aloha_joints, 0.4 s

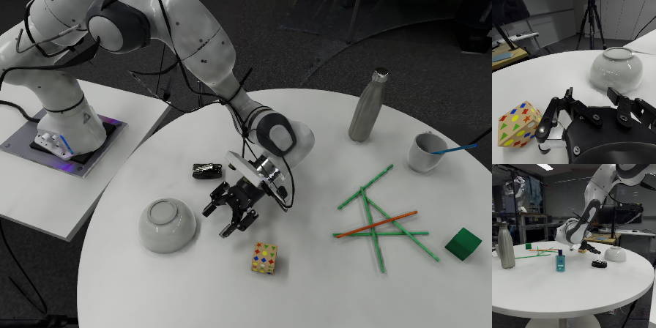R joints 4 53 1 -90 -48 90 -21, 525 -164 42, -47 -79 -40, -82 56 -14, 80. Camera 753 -544 800, -22 61 -76, 94 34 0
[0.063, 0.922, 0.010, -1.571, -0.840, 1.577, -0.358, 0.91]

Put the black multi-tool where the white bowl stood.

[-0.019, 0.582, 0.085, -1.879, -0.660, 1.793, -0.273, 0.80]
